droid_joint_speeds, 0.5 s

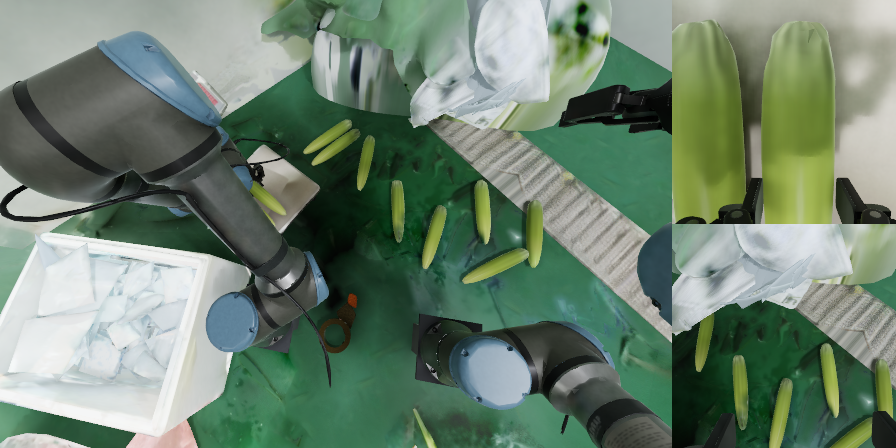R joints -72 -55 -110 -78 84 16, 377 -300 672, 48 2 -88, 1 -100 -2, 88. L joints -50 -122 -128 -21 91 -19, 430 444 138, 0 0 -100, 86 -51 0, 51. Camera 77 4 1003, 28 12 -95, 16 -98 -8

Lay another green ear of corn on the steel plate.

[0.00, 0.00, 0.00, 0.00, 0.00, 0.00, 0.00, 0.00, 0.16, 0.01, -0.16, 0.00, 0.00, 0.18]
